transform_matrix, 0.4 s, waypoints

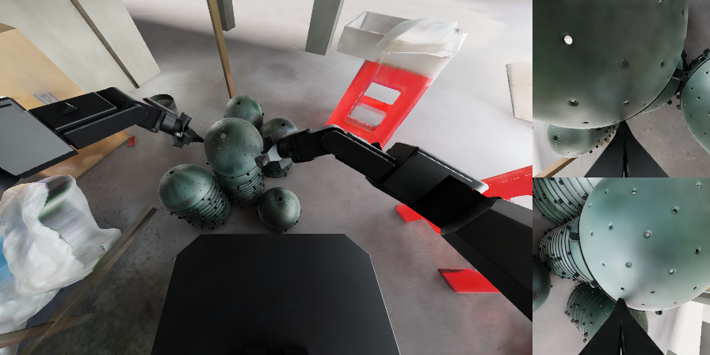R 543 29 378, 41 63 -66, 62 34 71, 0. L 603 251 369, 16 -59 -79, -63 55 -54, 0. Base. Camera 218 22 771, 50 0 -87, 0 -100 0
right matrix: -0.670 0.617 0.413 0.543 0.699 0.335 0.632 0.029 0.251 0.712 -0.655 0.378; gripper: 0.000
left matrix: -0.759 -0.631 0.160 0.603 -0.585 0.553 -0.593 0.251 0.286 -0.544 -0.789 0.369; gripper: 0.000
base: 0.000 0.000 0.000

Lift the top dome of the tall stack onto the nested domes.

right matrix: -0.687 0.607 0.399 0.535 0.672 0.322 0.666 0.031 0.276 0.726 -0.629 0.395
left matrix: -0.761 -0.633 0.145 0.590 -0.572 0.547 -0.611 0.231 0.307 -0.548 -0.778 0.376
